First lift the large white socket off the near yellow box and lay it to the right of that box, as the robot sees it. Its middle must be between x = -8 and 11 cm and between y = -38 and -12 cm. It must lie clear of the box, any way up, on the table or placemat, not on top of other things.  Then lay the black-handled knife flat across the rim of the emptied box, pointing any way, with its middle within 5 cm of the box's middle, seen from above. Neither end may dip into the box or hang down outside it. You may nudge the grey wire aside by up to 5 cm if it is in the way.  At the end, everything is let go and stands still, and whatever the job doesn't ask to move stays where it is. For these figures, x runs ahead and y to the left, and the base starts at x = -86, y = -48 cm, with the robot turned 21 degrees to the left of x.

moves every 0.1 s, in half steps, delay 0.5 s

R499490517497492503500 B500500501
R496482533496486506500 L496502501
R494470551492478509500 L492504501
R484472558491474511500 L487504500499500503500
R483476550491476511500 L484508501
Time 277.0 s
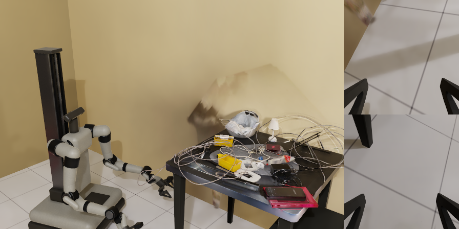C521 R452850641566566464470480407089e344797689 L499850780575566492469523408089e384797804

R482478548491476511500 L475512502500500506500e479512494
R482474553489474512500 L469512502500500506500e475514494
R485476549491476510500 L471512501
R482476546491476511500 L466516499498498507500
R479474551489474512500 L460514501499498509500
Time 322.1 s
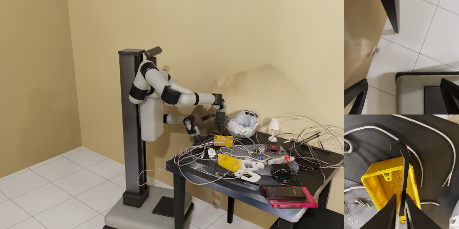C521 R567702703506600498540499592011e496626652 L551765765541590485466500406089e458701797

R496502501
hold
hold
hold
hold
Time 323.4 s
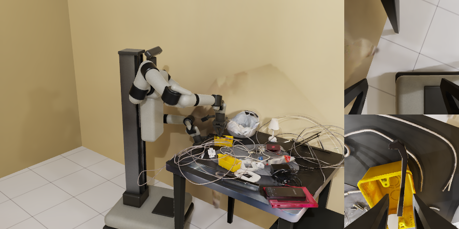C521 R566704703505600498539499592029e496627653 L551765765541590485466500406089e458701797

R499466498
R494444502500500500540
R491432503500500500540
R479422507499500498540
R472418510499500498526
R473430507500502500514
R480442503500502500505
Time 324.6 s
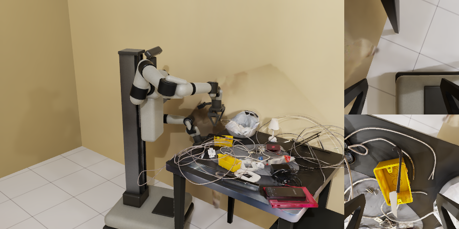C521 R560685707505600499538499592089e491616651 L551765765541590485466500406089e458701797

R497496499
hold
hold
hold
hold
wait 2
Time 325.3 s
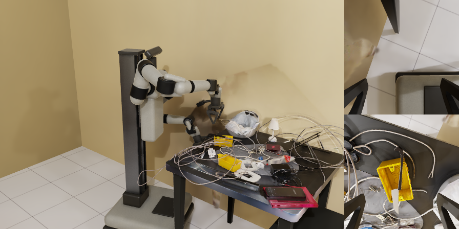C521 R559682706505600498539499592089e490614651 L551765765541590485466500406089e458701797

hold
hold
hold
hold
hold
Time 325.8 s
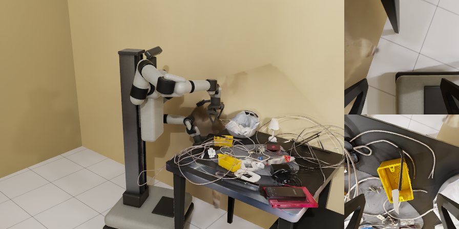C521 R559682706505600498539499592089e490614651 L551765765541590485466500406089e458701797

hold
hold
hold
hold
hold
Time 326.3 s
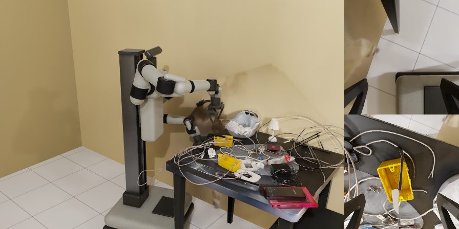C521 R559682706505600498539499592089e490614651 L551765765541590485466500406089e458701797

done
